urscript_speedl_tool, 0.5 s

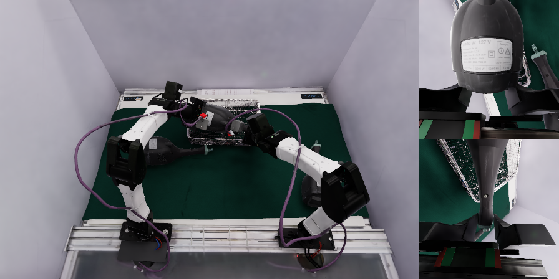R 193 822 547, -3 72 70, 27 -67 70, 40. L -70 790 636, 72 64 26, -32 65 -69, 73. Camera 964, -3 84 54, 100 4 0

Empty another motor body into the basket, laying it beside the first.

speedl(in_tool([0.064, 0.076, 0.096, -0.36, 0.08, -0.22]), a=5) # right
rq_move(255) # right
speedl(in_tool([-0.098, -0.032, -0.016, 0.36, -0.11, 0.15]), a=5) # left
rq_move(160) # left
